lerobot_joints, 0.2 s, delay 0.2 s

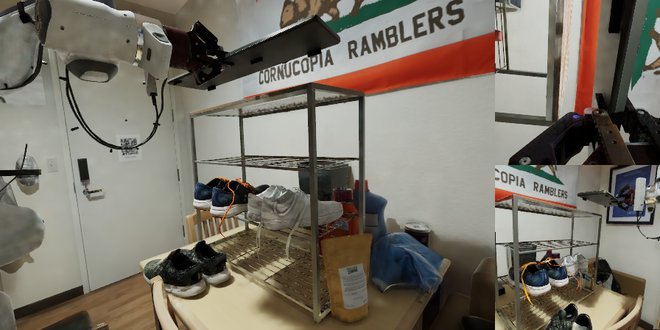R joints -70 -49 27 -134 106 132 -1, 494 -190 699, 100 -6 -2, 3 8 100, 18. Camera 110 -657 514, 67 73 -12, 73 -68 -6
{"j1.pos": -70.4, "j2.pos": -49.3, "j3.pos": 27.1, "j4.pos": -133.8, "j5.pos": 106.0, "j6.pos": 132.1, "j7.pos": -1.3, "grip.pos": 20}

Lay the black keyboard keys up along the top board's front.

{"j1.pos": -70.9, "j2.pos": -52.8, "j3.pos": 34.7, "j4.pos": -130.8, "j5.pos": 107.7, "j6.pos": 143.4, "j7.pos": 7.6, "grip.pos": 0}
